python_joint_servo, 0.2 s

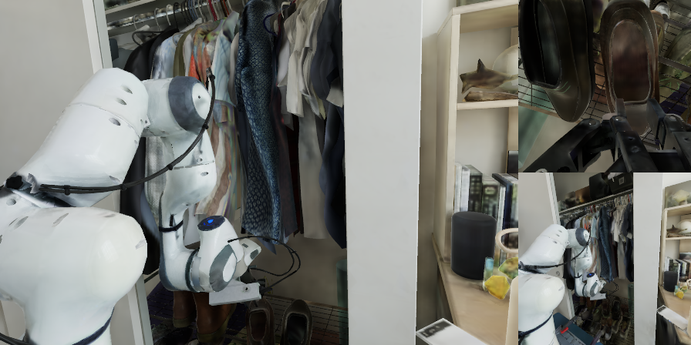R joints 19 43 -7 -137 3 205 -15, 547 89 -72, 43 2 -90, -40 90 -17, 27. Camera -150 -413 481, 83 53 -17, 53 -85 -7
arm.servo_j([0.326, 0.745, -0.124, -2.399, 0.044, 3.586, -0.256])
arm.gripper.move(0.027)

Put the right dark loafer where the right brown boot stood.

arm.servo_j([0.215, 0.800, -0.089, -2.343, -0.066, 3.629, -0.279])
